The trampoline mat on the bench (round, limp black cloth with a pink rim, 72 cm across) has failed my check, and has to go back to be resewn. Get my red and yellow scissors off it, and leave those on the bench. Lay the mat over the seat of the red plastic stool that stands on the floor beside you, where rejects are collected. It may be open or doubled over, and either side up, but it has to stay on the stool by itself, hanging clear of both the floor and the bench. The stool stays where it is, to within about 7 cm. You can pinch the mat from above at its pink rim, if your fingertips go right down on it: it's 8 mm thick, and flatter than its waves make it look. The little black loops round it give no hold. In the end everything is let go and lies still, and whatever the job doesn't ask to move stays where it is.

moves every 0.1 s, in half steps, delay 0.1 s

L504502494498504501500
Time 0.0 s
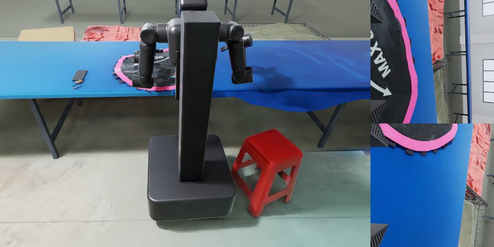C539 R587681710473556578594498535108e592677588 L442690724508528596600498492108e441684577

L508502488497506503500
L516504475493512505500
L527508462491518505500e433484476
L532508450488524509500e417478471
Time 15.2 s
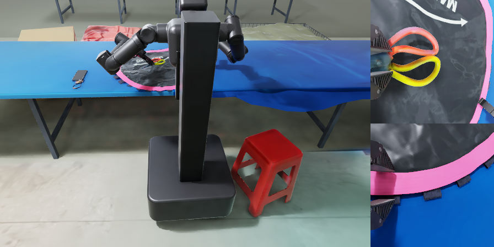C539 R541720724494591542599501513039e590659634 L440702684547575546570500429031e393655574

R504506499499500498467
R498508494498500501478
R493508492498498501491
R493508492498498501491
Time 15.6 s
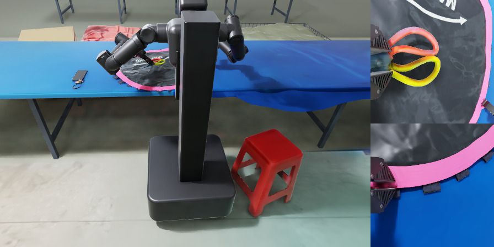C539 R542719725496590543599499512010e590658634 L440702684547575546570500429031e393655574

R495506491498498501491
R495506493
R496504495
R497504497
R499504496
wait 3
R511494500
R522486502
R547474506
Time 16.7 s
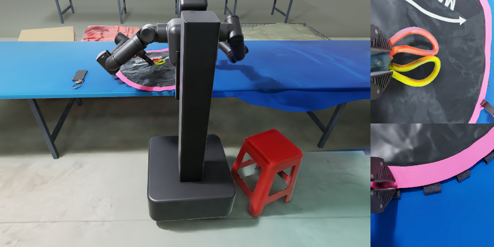C539 R542720723494591542599501513010e591658633 L440702684547575546570500429031e393655574

R569462515
R570462521
R571464525503502497491
R577466523
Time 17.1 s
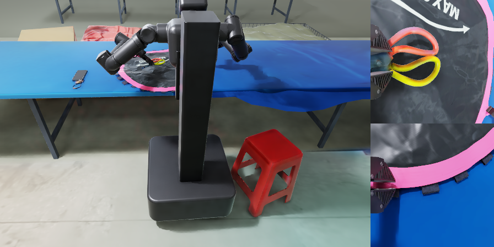C539 R550717723493592540599501514010e596656633 L440702684547575546570500429031e393655574

R588466525
R561472520
R560478518
R572482516e547466495
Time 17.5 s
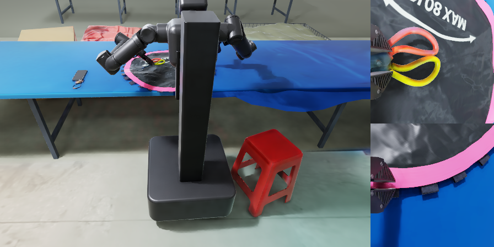C539 R562713724493592539599501515010e604652633 L440702684547575546570500429031e393655574

R594482516503506497491e555460494
R570484517502504495491
R563484515503504497491
R573486511
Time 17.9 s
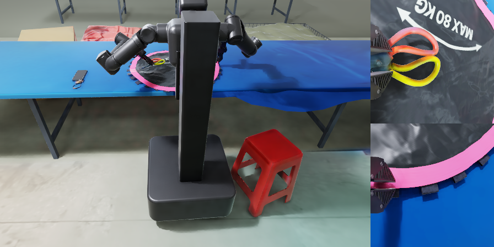C539 R574712725493592539599501514010e611647632 L440702684547575546570500429031e393655574

R593486510503506497491
R566486510503506497491
R565488508503506497491
R574488504503506497491
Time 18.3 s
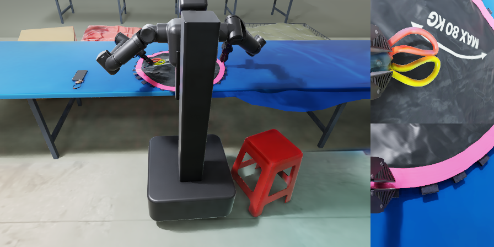C539 R585712725493592538599502514010e617643629 L440702684547575546570500429031e393655574

R592488502502506495491
R564486506503506497491e530470489
R563486504503506497491e530470484
R575486500503506497491
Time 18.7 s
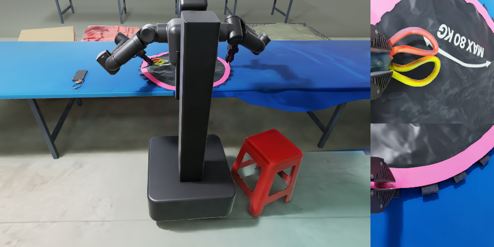C539 R597712723493592538599502512010e622639626 L440702684547575546570500429031e393655574

R593486497504508494491
R566488501504506494491
R563488496503506497491
R568486494504506499491
